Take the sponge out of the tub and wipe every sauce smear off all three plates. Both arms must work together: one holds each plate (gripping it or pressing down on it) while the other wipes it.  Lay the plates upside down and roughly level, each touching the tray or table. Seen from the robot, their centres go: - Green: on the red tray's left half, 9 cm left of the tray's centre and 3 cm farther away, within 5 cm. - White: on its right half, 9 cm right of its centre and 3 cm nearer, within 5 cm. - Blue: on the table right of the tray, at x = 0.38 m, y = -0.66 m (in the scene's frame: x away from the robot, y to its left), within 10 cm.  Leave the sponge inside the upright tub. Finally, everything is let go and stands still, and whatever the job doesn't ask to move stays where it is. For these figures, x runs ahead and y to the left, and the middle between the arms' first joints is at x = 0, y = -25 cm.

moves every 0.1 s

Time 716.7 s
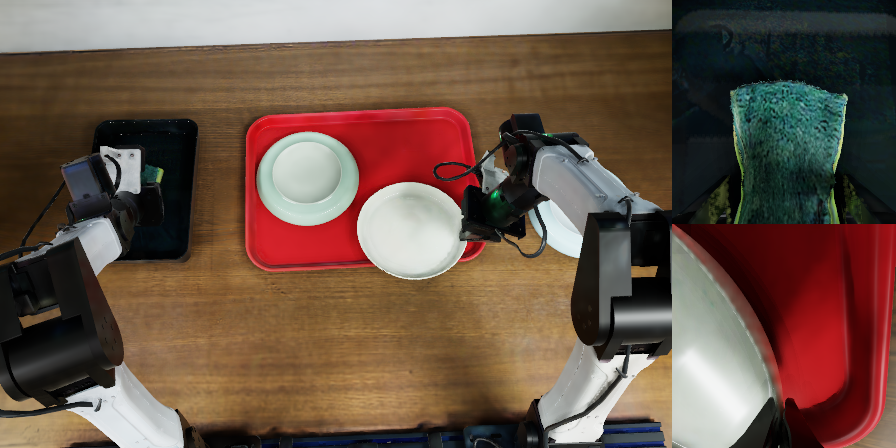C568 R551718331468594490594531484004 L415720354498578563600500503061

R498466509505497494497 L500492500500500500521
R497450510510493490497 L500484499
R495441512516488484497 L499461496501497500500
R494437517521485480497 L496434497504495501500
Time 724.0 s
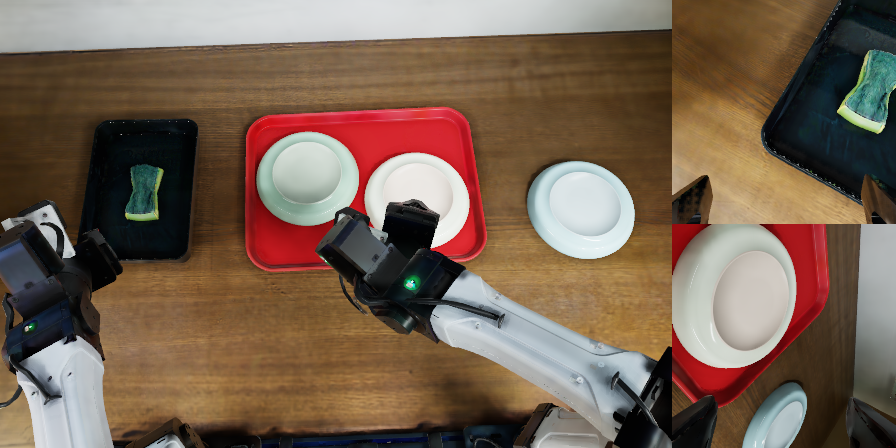C568 R525683325524562574518422560061 L404686316466571561587500549071

R500495500
hold
hold
hold
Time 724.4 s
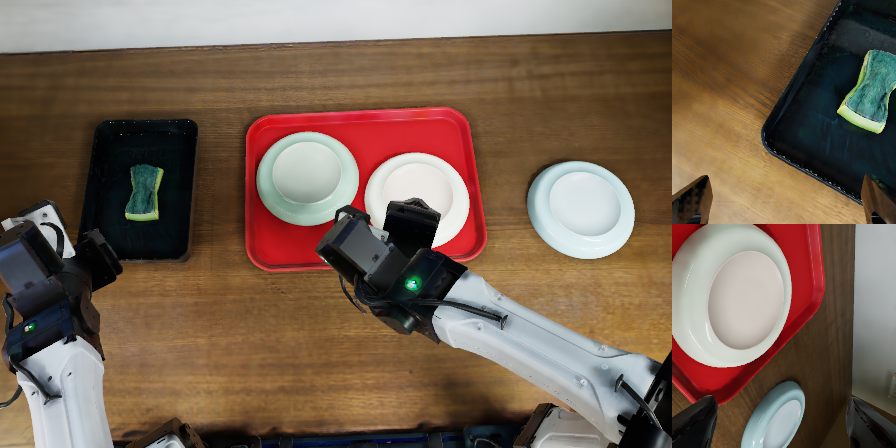C568 R525682325524562575518421559061 L404686316466571561587500549071

hold
hold
hold
hold
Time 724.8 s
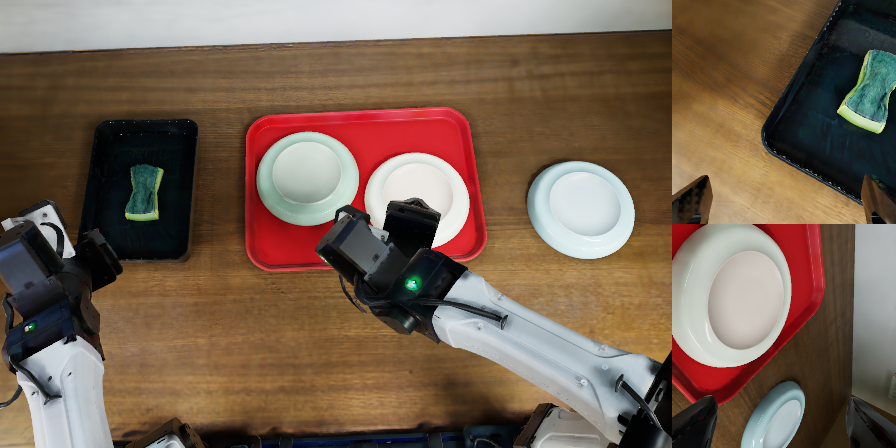C568 R525682325524562575518421559061 L404686316466571561587500549071

hold
hold
hold
hold
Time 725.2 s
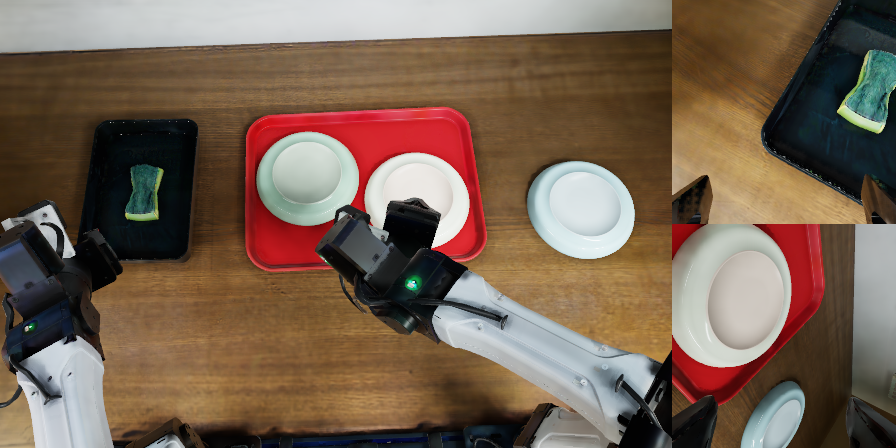C568 R525682325525562575518421559061 L404686316466571561587500549071

hold
hold
hold
hold
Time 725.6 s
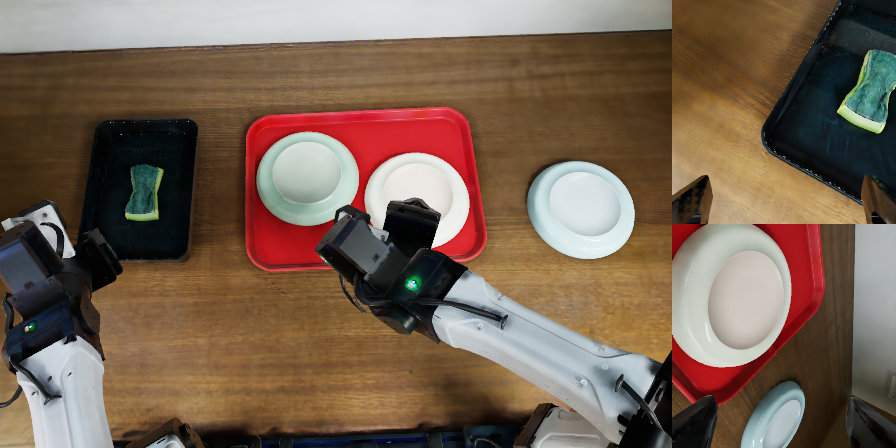C568 R525682325525562575518421559061 L404686316466571561587500549071

done
